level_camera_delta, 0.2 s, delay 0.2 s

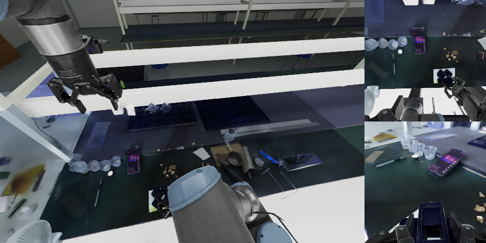R -105 738 178, -73 52 44, 52 0 86, 57. L -239 268 289, 0 100 -1, 99 0 15, 88. Camera 786, 0 74 67, 100 0 0

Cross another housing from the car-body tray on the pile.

R501473501500500500501 L500500500500500500501
